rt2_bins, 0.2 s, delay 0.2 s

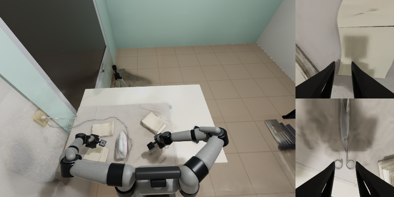R 274 -56 65, -2 0 -100, 88 47 -1, 38. L 305 466 31, -1 1 -100, -97 26 1, 30. Camera -100 25 1129, 62 0 -79, -3 -100 -3

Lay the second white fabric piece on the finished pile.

0 128 128 128 128 128 128 145 128 128 125 128 128 128 170
